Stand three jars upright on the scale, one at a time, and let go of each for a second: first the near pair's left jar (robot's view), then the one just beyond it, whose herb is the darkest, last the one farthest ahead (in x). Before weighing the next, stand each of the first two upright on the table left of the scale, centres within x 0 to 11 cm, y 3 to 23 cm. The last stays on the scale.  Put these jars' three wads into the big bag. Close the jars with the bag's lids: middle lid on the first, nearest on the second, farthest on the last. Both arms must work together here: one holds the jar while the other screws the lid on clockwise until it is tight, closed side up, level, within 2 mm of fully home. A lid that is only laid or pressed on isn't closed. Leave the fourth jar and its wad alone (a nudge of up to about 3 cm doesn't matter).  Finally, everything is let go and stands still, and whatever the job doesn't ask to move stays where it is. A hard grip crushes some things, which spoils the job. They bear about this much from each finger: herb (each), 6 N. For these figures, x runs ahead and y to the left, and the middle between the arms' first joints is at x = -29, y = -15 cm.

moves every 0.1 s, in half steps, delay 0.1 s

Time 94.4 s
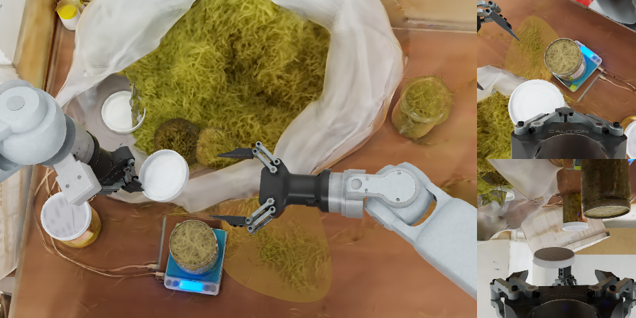C573 R491753313403520509490500400101e626711244 L466761312537593496421529446001e374673255

L511494487501500496500
L510494491
L510494491
L510494491501500498500
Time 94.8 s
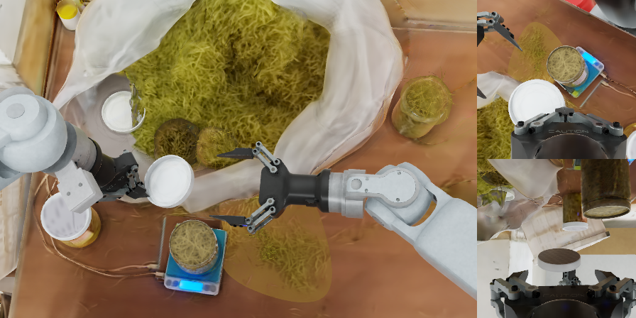C573 R491753313403520509490500400101e626711244 L468760310539592496422531446001e373674254

L510494491
L508496492499500496500
L505496497
hold
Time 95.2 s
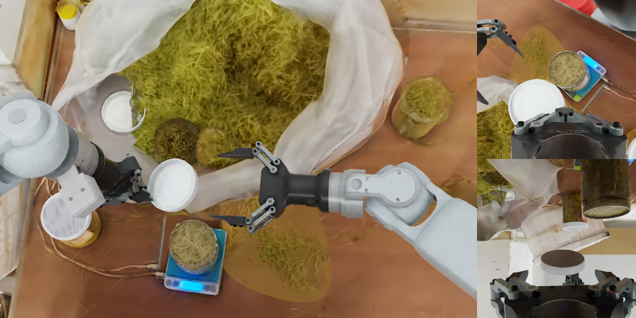C573 R491753313403520509490500400101e626711244 L470760308540591496422532446001e373674253

hold
hold
R481506499
R464510497498500499500
R453512494
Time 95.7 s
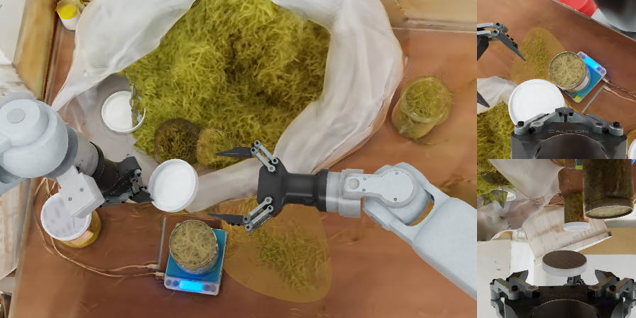C573 R489754313403521510490500401101e625711245 L470759308541591496422532446000e372674253

R451510494
R453512496
R460510496
R467508498e483492529
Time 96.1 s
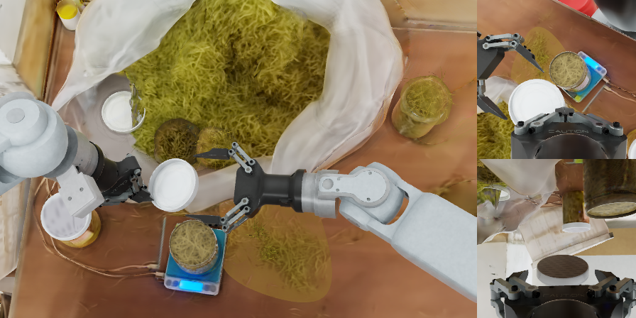C573 R480756313403521510490499401101e622712252 L470759308541591496422532446001e372674253

R479504499e489488519
R485502500
R486502502
R484502500
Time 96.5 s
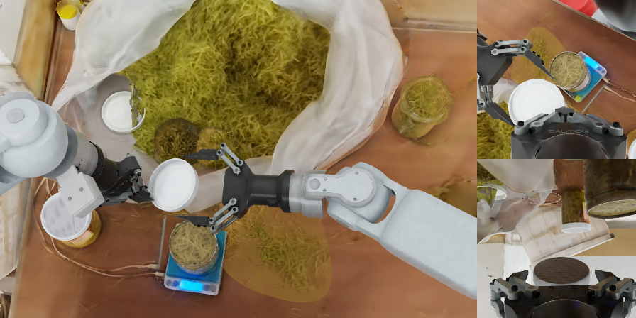C573 R476757313403521509490499400101e619711256 L470759308541591496422532446001e372674253

R485504500
R485504500
R488504501
R488502501
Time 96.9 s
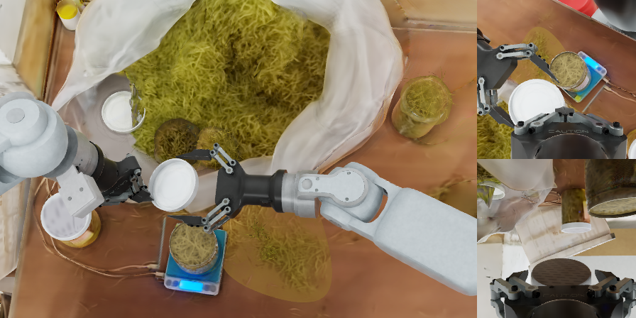C573 R474757313403521509490499400101e618712258 L470759308541591496422532446001e372674253

R492502500
R496500499500500500494
R498500501500500500494e497490505
R498500499500500500488e497490505
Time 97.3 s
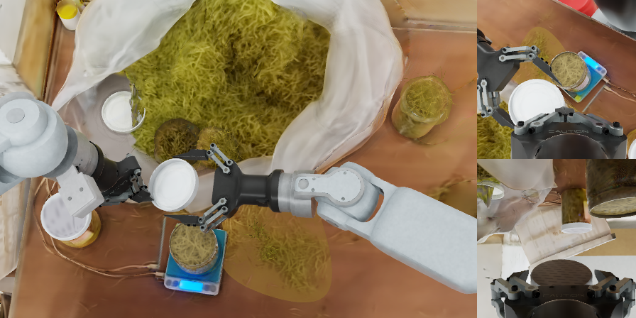C573 R473758313403521509490499400098e617712259 L470759308541591496422532446001e372674253

R498500499500500500488
R498498499500500500488
R498498499500500500488
R498498499500500500488
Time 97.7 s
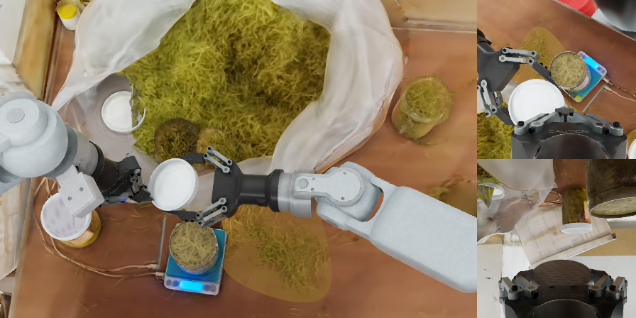C573 R473758314403521509490499401087e617711259 L470759308541591496422532446001e372674253

R498498499500500500494
R498498499501500502494
R499500498501500502494
R499498498500500500504
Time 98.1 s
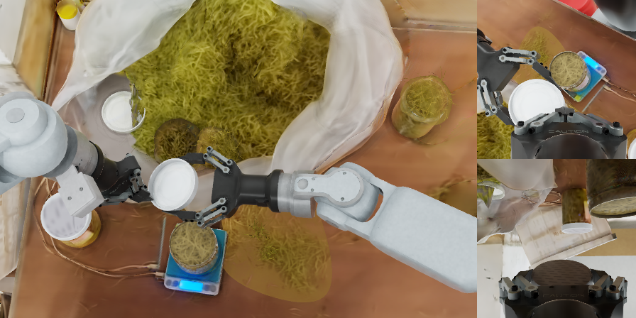C573 R472758314403521510490499401087e617711259 L470759308541591496422532446001e372674253

hold
hold
L502500499502500499530
L502500499502500499530
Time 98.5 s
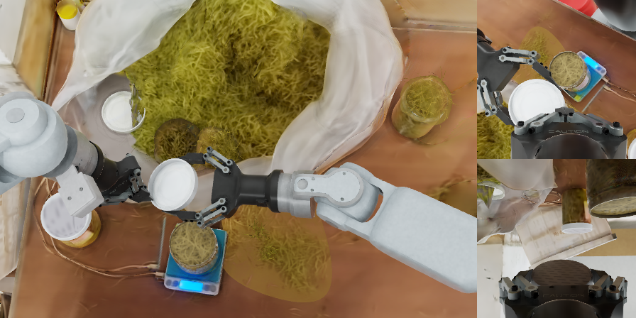C573 R472758313403521510490499401087e617711259 L470759308541591496422533446004e372674253

L499500498500502500523
L498500501500500500506
hold
hold
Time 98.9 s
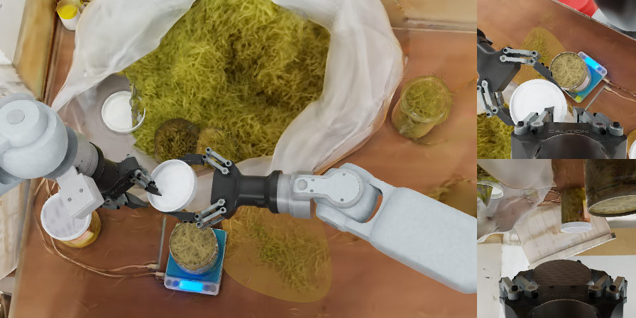C573 R472757313403521509490499400087e617711259 L470759308541591496422533446029e372674253

hold
L488474501
L476448502
L481450505501496502540
